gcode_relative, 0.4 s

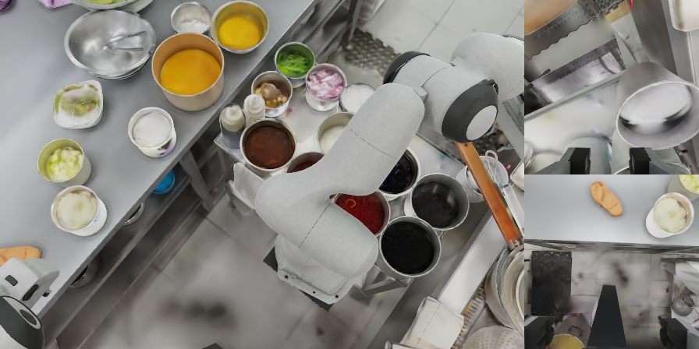R -326 -233 357, 0 1 -100, -4 100 1, 78. L 231 778 93, -22 -46 -86, 89 -45 1, 27. Camera 31 27 1306, -18 23 -96, 78 62 0

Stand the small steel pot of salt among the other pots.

T2 G91 G1 X4.6 Y-1.1 Z-1.1 A-0.2 B0.3 C-0.2 S26.9
